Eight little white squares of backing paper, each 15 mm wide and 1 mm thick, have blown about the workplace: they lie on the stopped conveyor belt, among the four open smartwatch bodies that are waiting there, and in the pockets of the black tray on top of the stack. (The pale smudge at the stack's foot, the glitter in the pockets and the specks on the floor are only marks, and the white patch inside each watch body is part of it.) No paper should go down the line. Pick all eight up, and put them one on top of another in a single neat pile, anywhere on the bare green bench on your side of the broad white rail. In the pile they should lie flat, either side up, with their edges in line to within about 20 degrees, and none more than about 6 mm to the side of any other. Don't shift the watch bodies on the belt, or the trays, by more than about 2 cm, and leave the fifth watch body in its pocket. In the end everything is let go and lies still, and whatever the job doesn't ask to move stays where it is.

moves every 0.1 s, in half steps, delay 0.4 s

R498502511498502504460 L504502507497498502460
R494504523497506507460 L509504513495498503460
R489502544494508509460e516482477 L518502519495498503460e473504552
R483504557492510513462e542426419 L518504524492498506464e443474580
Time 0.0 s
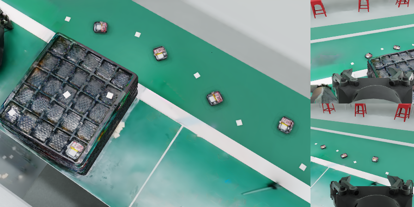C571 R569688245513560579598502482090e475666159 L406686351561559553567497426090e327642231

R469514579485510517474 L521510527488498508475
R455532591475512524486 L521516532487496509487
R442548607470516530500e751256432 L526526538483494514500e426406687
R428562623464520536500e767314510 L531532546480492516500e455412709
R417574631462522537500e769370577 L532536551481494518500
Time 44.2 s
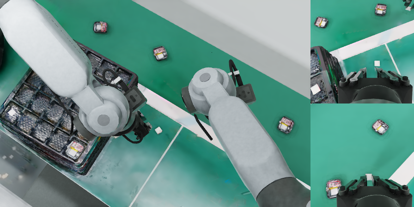C571 R559742317534593509524500403015e558628236 L497730313528593523561501421022e424609351

R415494492500484500500 L387476497501494502500
R411498490500484500500 L381492498501494502500e411494514
R410500491501484502500e492496532 L380498497499494503500e406498510
R410502488499484503500e490494536 L378500495499494503500
R415498492500482500500 L380500497499494503500
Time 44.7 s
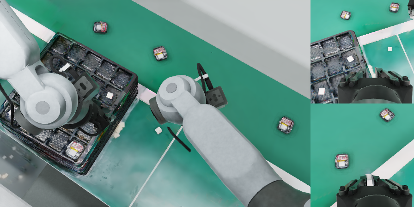C571 R541738315534593513535501406015e558627237 L474714314526593525566502425022e407598358

R419498494502484499500 L377500496499492503500
R420500492500484500500 L380500497498492501500
R426504490498486501500 L378502495498494501500
R434504491499488503500 L378502498499492503500
R449504493501492502500e487498531 L394502497498492504500e377484457
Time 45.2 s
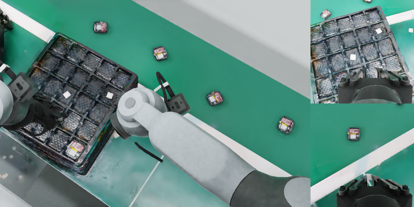C571 R519738312532593518548501412015e555629244 L441713315524593528571503429022e380595358

R462502494500494500500e487496528 L414502498499494503500e387486451
R471498500500494500500 L437504499
R475498502502494499500 L452504496499496503500
R480500499 L468504500
R481502496 L477502498
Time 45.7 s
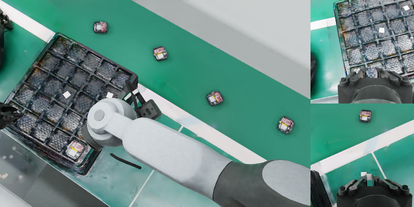C571 R506740309529593520555501416015e552630250 L416713315522593529574503433022e355591352

R489502498 L488502501
R494500499 L496502501
hold
hold
R507506507 L504508507
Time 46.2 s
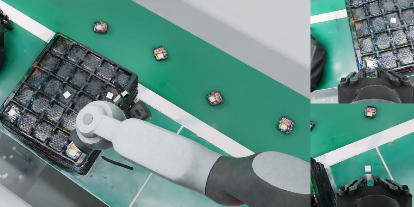C571 R501740309529593521557501418015e550631253 L407714315520593529575504434022e345588346

R517512515 L509518510500504500500
R524516515 L509524513500506500500
R526514514 L509526513500506500500
R519514511 L505522511
R516512509 L503518508501504502500
R508510504 L502514503
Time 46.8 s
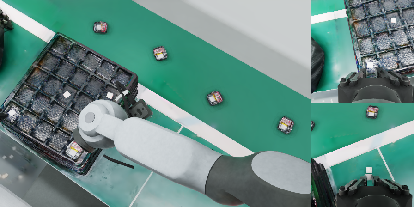C571 R503742311529593522558501419015e550631253 L408717316521593529574504433022e346589347

R504508502 L502512503
R501504502 L499508503
L499508503e496508498
L501506502
L500504500
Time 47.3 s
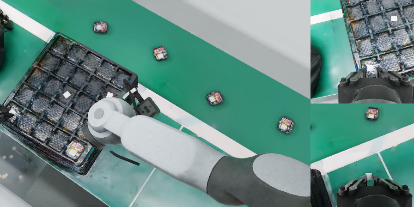C571 R506745313529593521557501418015e550632252 L409721318522593528572504431022e349592349

R499500503500500500508 L498504501500500500492
R500500500500500500508 L498504501500500500492
R500500500500500500506 L498504501500500500493
L500504500
L500504500
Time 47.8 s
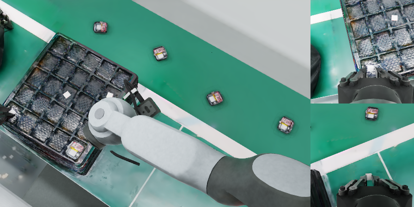C571 R506745313529593521557501418015e550632252 L409722318521593529573504431022e349593349

Re502492506 L500504500
R502494499e503488505 L500494500
R504484502 L500484500
R508480497 L504466499
R514480493 L511456498
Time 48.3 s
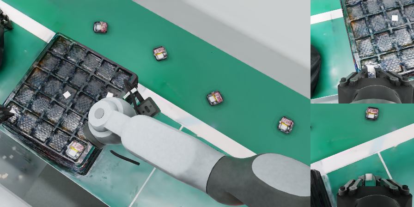C571 R506745313529593521557501418022e550632252 L409722318521593529573504431017e348593349

R524478489 L549462494499502498500
R528476488 L583474490499506498500
R544474480 L609486487501510497500
R556474472 L616494487501508497500e611544543
R567474467 L618498488498508497500e609542533
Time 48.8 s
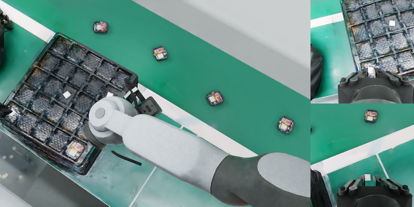C571 R507741312529593521558501418022e552629251 L412716318521594528573504431015e348590348

R569476463 L619500490498506497500
R572476464 L618500493501506497500
R572476461e529454432 L617500491501506497500
R575476461e525454430 L615500492502506499500
R575476461 L616500494502506499500
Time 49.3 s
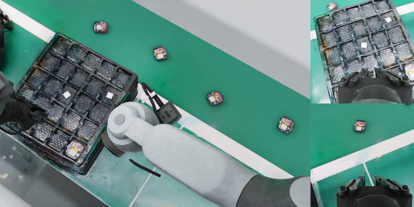C571 R518735306529593522558501419022e558622241 L438713314523594525569503427015e373597357

R575476461 L616502494501506497500
R574476460 L615504495501506497500
R571478462 L609522494499506498500e590512480
R568478464 L606538493499506498500e590520476
R559480470 L588564498502506499500
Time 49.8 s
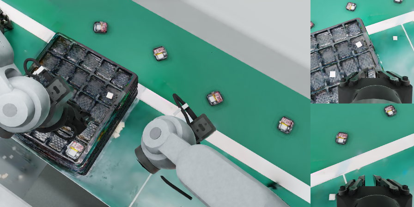C571 R534730298529593522558501419022e564613224 L467713311526594524564502423015e400602359

R551482473 L574582499500504500500
R539486479 L548584499501504502500
R532490483 L534574504
R524492486 L520556501500502500500
R521494488 L514542500
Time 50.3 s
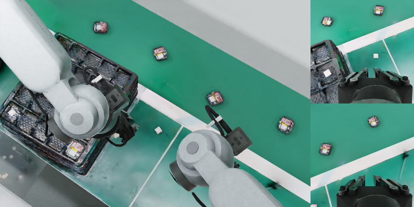C571 R549725290529593521558501419022e566606208 L493723308529593521559500420015e420608353

R518496490 L509528503
R514496493 L506522498e518502490
R511498495 L504512499e513496494
R506498498
hold
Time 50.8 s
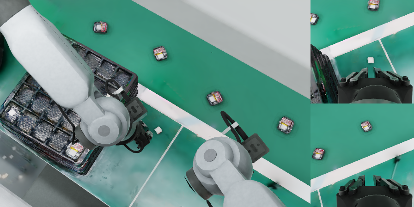C571 R556723286529593521558501418022e565604200 L500738308530593521558500418015e427617349

hold
hold
hold
hold
hold
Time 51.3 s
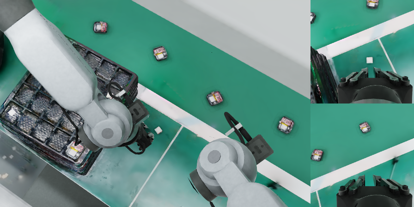C571 R557722286529593521558501418022e565604199 L501740308529593521558500418015e428617348

hold
L494482502500508500508
L487464502500514500508
L476438504500522500506
L468420502500530500500
L450410505500536500500
L434412506500538500500
L409432508500538500500e396432532
L396452510500538500500e383444523
L382478507499538503500
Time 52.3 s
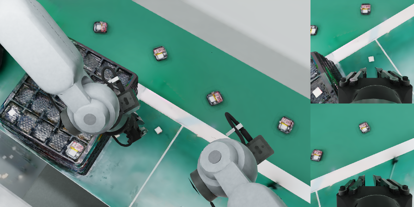C571 R557722286529593521557501418022e565604199 L494724309533593514538500407022e419603353

L383490509501538502500
L379500509499536503500
L380500511499536503500
L381500513499536503500
L379500514499536503500e393458473
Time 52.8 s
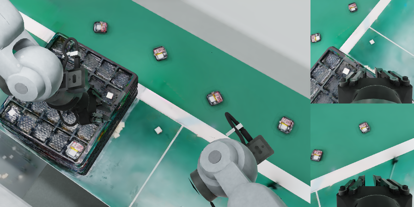C571 R557722286529593521557501418022e565604199 L473713313537593503506502400022e397587358

L382500514501536502500e398460467
L382500514501534502500
L384500513498534501500
L383502516498534501500
L400504519501528502500
